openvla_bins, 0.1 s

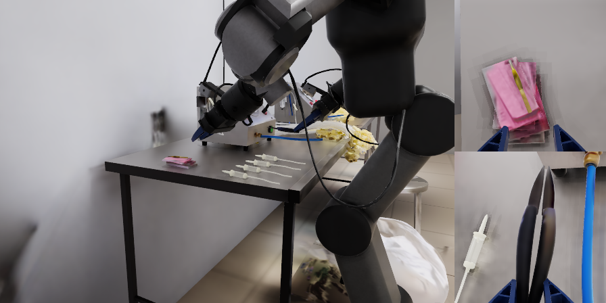R 240 -74 1149, -79 60 8, 21 14 97, 18. L -80 -37 977, -63 50 59, 60 -17 78, 30. Camera 265, 0 -98 -22

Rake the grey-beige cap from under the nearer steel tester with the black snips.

136 126 133 128 131 128 0 128 128 128 128 128 128 78
